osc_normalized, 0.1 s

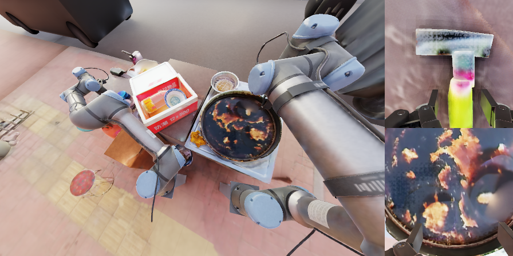R 475 -239 285, 0 0 -100, 100 -2 0, 87. L 574 917 18, 0 0 -100, 41 -91 0, 52. Camera 82 2 767, 38 15 -91, 17 -98 -9

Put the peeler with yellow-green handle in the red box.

[0.000, 0.000, 0.000, 0.000, 0.000, 0.000, -0.99, 0.000, -0.006, -0.001, 0.000, 0.000, 0.000, 0.72]
